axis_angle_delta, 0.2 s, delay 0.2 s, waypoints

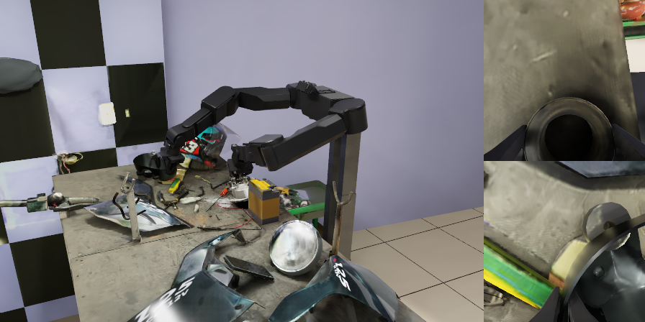R 650 -146 70, 17 -24 -96, 30 -91 28, 5. L 358 -113 18, 0 -55 -84, -100 0 0, 54. Camera 988 1686 784, -32 -88 -34, -94 34 0

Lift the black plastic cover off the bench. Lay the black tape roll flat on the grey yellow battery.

right position: -0.1 0.1 1.3; rotation: -0.16 0.96 0.23 0.6; gripper: 0.0
left position: -0.2 0.5 2.0; rotation: -0.38 -0.87 -0.31 0.2; gripper: 4.0
